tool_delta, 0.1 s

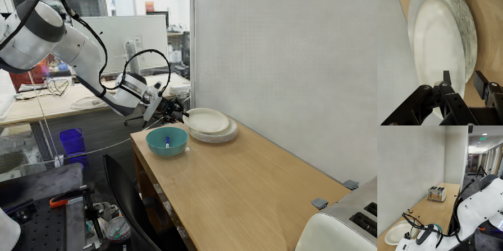R -24 448 956, 84 54 -2, -53 84 10, 38. Camera 514, -1 46 89, 100 1 0

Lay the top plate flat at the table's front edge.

R497500504500499499499
